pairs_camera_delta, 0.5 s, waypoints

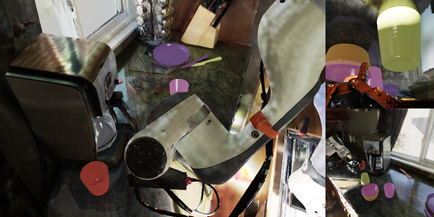R -7 90 732, 6 3 100, -100 -5 6, 88. Camera 684, 0 -71 -70

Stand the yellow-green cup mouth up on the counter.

position x=+0 y=+6 z=+68 rotation rx=-0.6 ry=-0.4 rz=+0.1 grip=+1
